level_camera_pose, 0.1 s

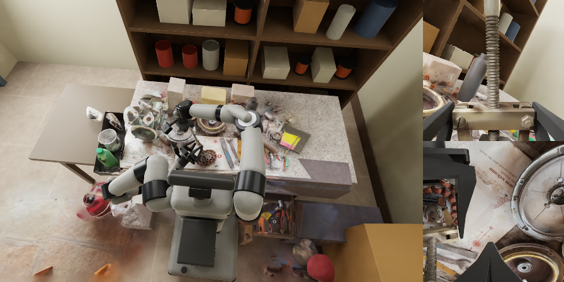R -116 990 599, 7 99 -8, -57 10 82, 0. L -53 1043 547, 68 -36 64, 48 -44 -76, 64. Camera 1178, 1 88 48, 100 -2 0
R471748400507599492443510582000 L487761387568464564548456424064

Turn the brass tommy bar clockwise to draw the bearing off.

R476747404508599493443511581000 L487761387568464564548456424023
